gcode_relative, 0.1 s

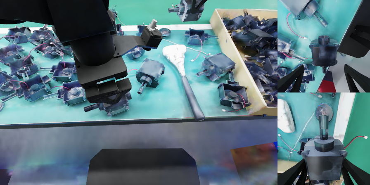R 680 -152 109, 0 0 -100, 99 14 0, 59. L 365 89 98, 0 -1 -100, -93 -37 0, 76. Base. Camera 219 27 316, 51 -1 -86, 0 -100 0

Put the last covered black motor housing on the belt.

T1 G91 G1 X0.0 Y0.0 Z0.0 A0.0 B0.0 C0.0 S18.0
T2 G91 G1 X0.1 Y-0.8 Z-8.2 A0.1 B0.1 C-0.1 S75.8
